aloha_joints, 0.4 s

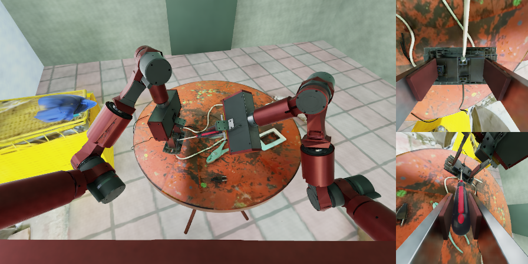R joints 147 -90 -107 -100 50 109 -56, 486 -47 147, 33 62 -71, 86 11 49, 19. L joints -134 -111 130 -88 -29 126 39, 521 83 81, -5 -15 -99, -98 19 2, 60. Torso joints 414. Base. Head 0 49. Camera 94 0 590, 67 0 -75, 0 -100 0
[-2.341, -1.935, 2.269, -1.528, -0.501, 2.194, 0.685, 0.65, 2.564, -1.563, -1.873, -1.751, 0.872, 1.902, -0.973, 0.21, 0.414, 0.000, 0.000, 0.000, 0.000, 0.849]

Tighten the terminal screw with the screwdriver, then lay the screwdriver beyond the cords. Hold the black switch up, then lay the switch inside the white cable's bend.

[-2.341, -1.938, 2.266, -1.530, -0.502, 2.193, 0.683, 0.21, 2.581, -1.642, -1.774, -1.642, 0.835, 2.019, -0.806, 0.00, 0.414, 0.000, 0.000, 0.000, 0.000, 0.848]
